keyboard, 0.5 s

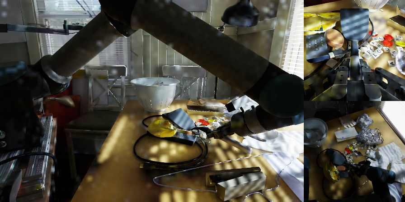R 222 293 626, -48 56 67, 76 -11 64, 17. Camera 322, 0 27 96, 100 0 0

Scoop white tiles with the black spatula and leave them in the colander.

> d4 r24 s8 k2 e1 l1 x17
